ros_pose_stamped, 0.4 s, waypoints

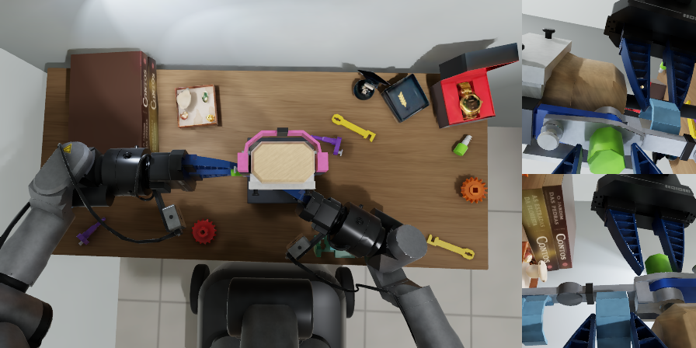R 327 12 157, 49 87 4, -6 -2 100, 22. L 343 81 201, 1 -100 -1, -21 0 -98, 31. Camera 292 5 858, 6 4 -100, 1 -100 -4
right_pose: {position: {x: 0.3275, y: 0.0122, z: 0.1574}, orientation: {x: 0.158, y: 0.673, z: 0.695, w: 0.197}}
right_gripper: {position: 0.0217}
left_pose: {position: {x: 0.3429, y: 0.0811, z: 0.2013}, orientation: {x: 0.077, y: -0.705, z: 0.702, w: 0.069}}
left_gripper: {position: 0.0310}

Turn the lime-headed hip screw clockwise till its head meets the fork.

right_pose: {position: {x: 0.3273, y: 0.0123, z: 0.1574}, orientation: {x: 0.158, y: 0.673, z: 0.695, w: 0.198}}
right_gripper: {position: 0.0112}
left_pose: {position: {x: 0.3426, y: 0.0801, z: 0.2013}, orientation: {x: 0.078, y: -0.705, z: 0.702, w: 0.069}}
left_gripper: {position: 0.0317}
